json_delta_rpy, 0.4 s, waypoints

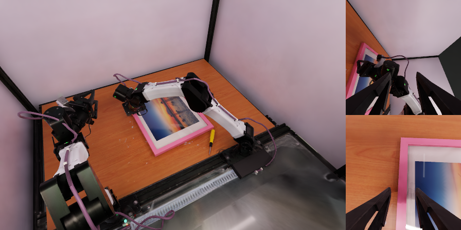R 450 74 44, 58 2 -82, 6 -100 2, 46. L 348 226 283, 78 -63 0, -6 -8 100, 48. Camera -250 178 782, 59 -29 -76, -44 -90 0

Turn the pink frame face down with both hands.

{"right": {"position": {"x": -0.9, "y": 1.9, "z": -15.2}, "rotation": {"roll": 0.7, "pitch": 0.4, "yaw": -0.9}, "grip": 0.53}, "left": {"position": {"x": 0.0, "y": 0.0, "z": -0.2}, "rotation": {"roll": 0.0, "pitch": 0.1, "yaw": 0.0}, "grip": 0.54}}
